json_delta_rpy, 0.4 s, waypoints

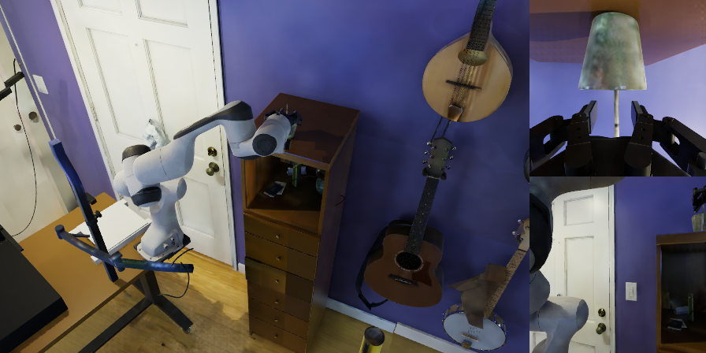R 428 338 104, -40 88 -24, -91 -41 0, 40. Camera 1174 -675 858, -49 58 -64, 77 64 -1

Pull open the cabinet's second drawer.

{"arm": {"position": {"x": 25.4, "y": -57.6, "z": 9.8}, "rotation": {"roll": -0.3, "pitch": -0.3, "yaw": -0.3}}}
